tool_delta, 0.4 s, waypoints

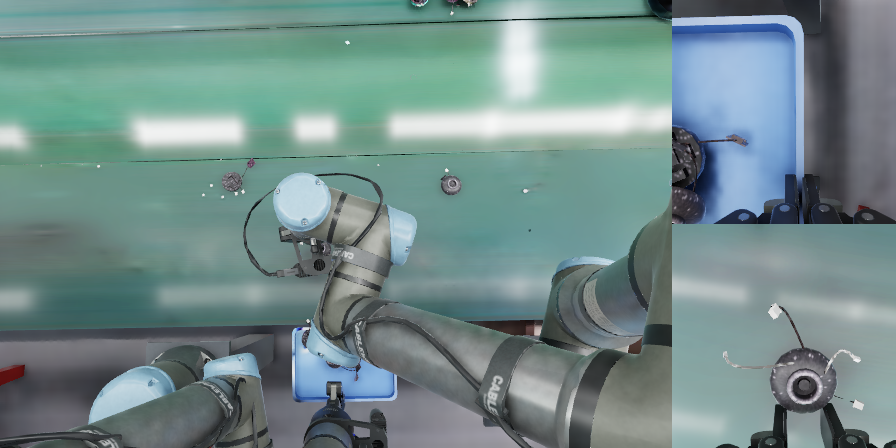R -52 847 140, 1 100 0, -98 1 -18, 25. L -10 884 -183, 9 98 17, 2 17 -99, 6. Camera 862, -2 98 19, 100 2 0

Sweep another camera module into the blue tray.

R562501500500500500499 L500500500500500500494
